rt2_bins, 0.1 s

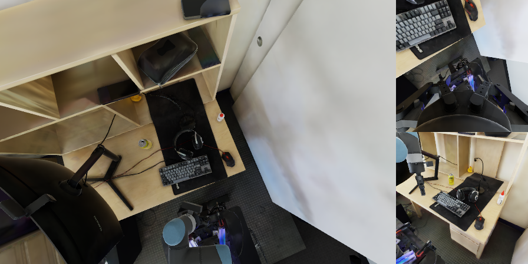R 319 -31 299, -24 -28 -93, -44 -82 36, 70. Camera 605 -123 1178, 15 -5 -99, -33 -94 0

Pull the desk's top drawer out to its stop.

0 127 120 123 114 145 139 45
